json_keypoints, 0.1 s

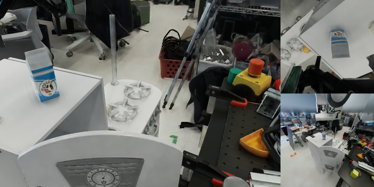R 638 192 510, 21 -15 -97, 52 85 -2, 88. Camera 294 452 667, 37 -73 -57, -89 -45 0
{"arm": {"points": [612.4, 209.4, 625.8, 609.6, 145.7, 510.7, 665.4, 237.7, 508.8]}}

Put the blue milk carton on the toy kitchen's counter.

{"arm": {"points": [619.6, 195.0, 586.9, 622.3, 133.2, 470.8, 671.2, 229.0, 470.8]}}
